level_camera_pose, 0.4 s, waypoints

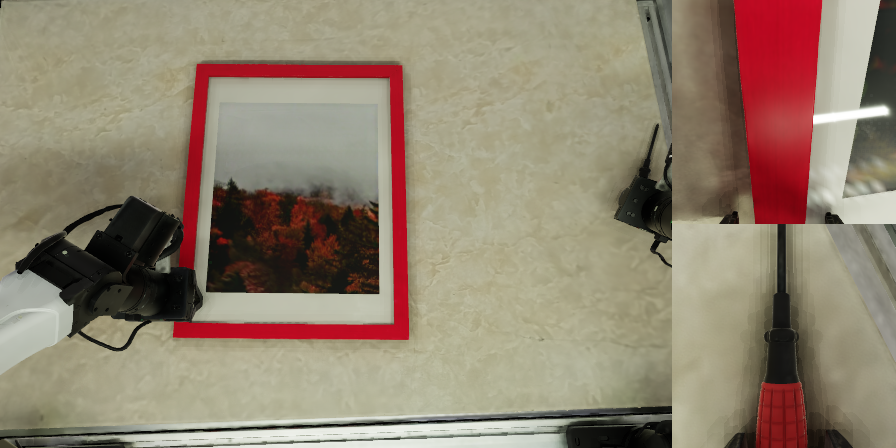R 460 743 226, 18 89 43, 92 0 -39, 41. L -221 734 77, 18 98 0, 98 -18 -1, 42. Camera 758, 0 97 25, 100 0 0
R615686306518589543592500461041 L445684269518598500598482499042

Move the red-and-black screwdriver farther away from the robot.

R615686306518589543592500461011 L444685268517599499599483499008
